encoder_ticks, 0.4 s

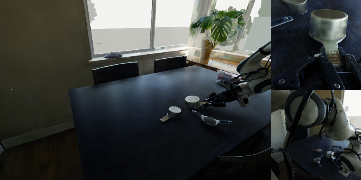R joints -45 69 10 -82 62 115 33, 610 -208 23, 47 77 -44, 85 -52 0, 26. Camera 195 499 475, 79 -42 -46, -47 -88 0
1532,2838,2156,1119,2753,3354,2428,26

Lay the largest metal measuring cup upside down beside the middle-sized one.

1532,2837,2155,1119,2748,3355,2432,0
